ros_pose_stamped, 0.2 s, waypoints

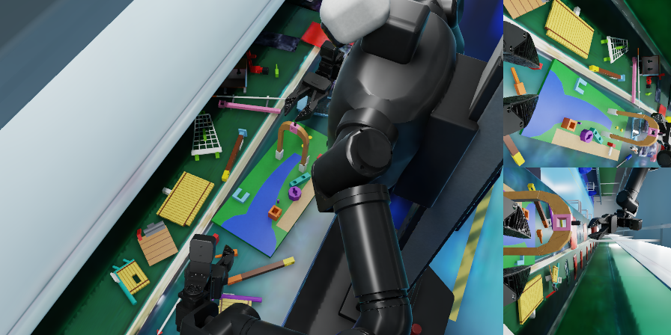R 260 -155 154, 13 99 -1, 99 -13 0, 31. L 233 324 190, 25 -78 -57, -95 -31 0, 30. Camera -68 731 1265, 26 -50 -83, -89 -46 0
right_pose: {position: {x: 0.2596, y: -0.1550, z: 0.1537}, orientation: {x: -0.531, y: -0.469, z: -0.529, w: 0.466}}
right_gripper: {position: 0.0311}
left_pose: {position: {x: 0.2335, y: 0.3241, z: 0.1897}, orientation: {x: 0.717, y: -0.522, z: 0.374, w: 0.273}}
left_gripper: {position: 0.0304}

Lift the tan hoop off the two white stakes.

right_pose: {position: {x: 0.2627, y: -0.1263, z: 0.1317}, orientation: {x: -0.533, y: -0.470, z: -0.525, w: 0.468}}
right_gripper: {position: 0.0300}
left_pose: {position: {x: 0.2336, y: 0.3235, z: 0.1891}, orientation: {x: 0.717, y: -0.526, z: 0.369, w: 0.270}}
left_gripper: {position: 0.0298}
